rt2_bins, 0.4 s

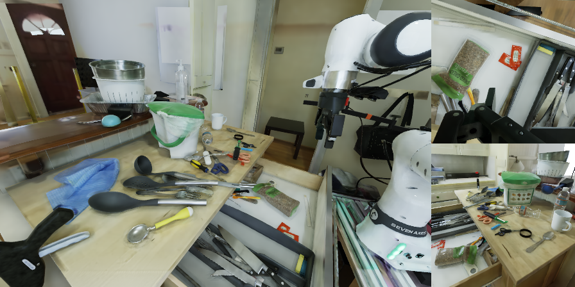R 264 -39 205, -7 12 -99, -4 99 12, 88. Camera 473 542 440, 22 -87 -44, -96 -27 5

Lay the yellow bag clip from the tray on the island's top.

0 138 155 93 127 129 170 14
